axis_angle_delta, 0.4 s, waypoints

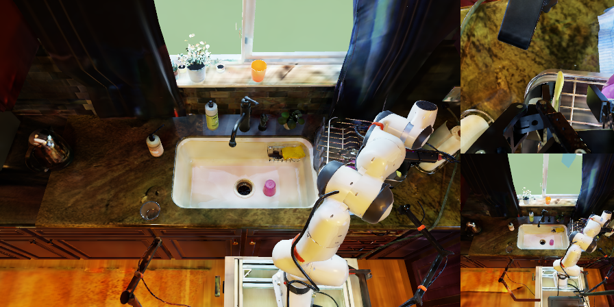R 427 -444 223, -21 -14 -97, 7 99 -15, 45. Camera -236 257 1456, 50 2 -87, 4 -100 -1

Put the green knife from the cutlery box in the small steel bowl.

position: -1.0 -0.9 -4.8; rotation: -0.45 -0.78 0.43 1.2; gripper: 4.5
